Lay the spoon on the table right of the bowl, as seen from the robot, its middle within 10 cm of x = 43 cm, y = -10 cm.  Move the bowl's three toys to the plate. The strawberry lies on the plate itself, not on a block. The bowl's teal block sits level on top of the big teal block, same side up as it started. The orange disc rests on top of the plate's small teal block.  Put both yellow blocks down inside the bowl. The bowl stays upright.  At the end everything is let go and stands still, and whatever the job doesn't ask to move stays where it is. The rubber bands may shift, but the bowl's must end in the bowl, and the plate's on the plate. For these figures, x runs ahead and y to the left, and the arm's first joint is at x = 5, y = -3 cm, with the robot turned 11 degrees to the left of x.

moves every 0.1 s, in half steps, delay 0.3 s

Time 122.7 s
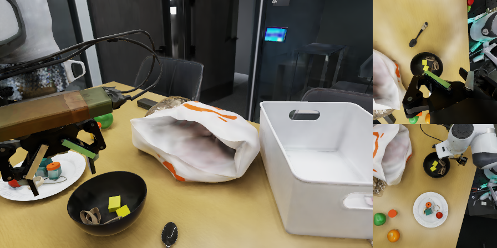C527 R445571331500600500418501442085e411482218

hold
hold
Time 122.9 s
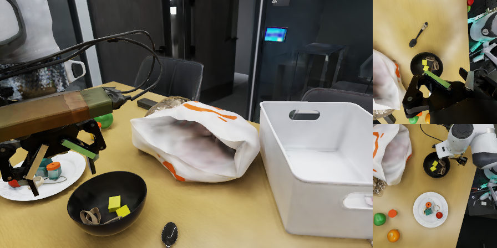C527 R445571331500600500418500442085e411481218

done
